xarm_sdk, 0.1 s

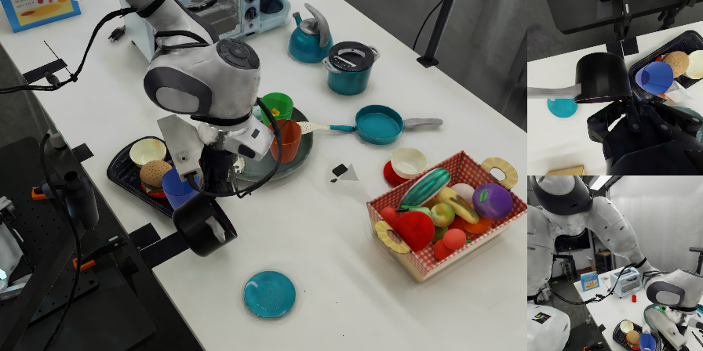R 407 -150 99, -18 8 -98, 23 97 4, 6. Camera 102 -756 982, 37 51 -78, 81 -58 0
arm.set_servo_cartesian([407.0, -150.1, 99.4, 177.8, -11.3, 167.0])
arm.set_gripper_position(60)

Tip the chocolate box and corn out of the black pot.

arm.set_servo_cartesian([432.3, -171.6, 87.9, 183.0, -23.8, 163.5])
arm.set_gripper_position(0)
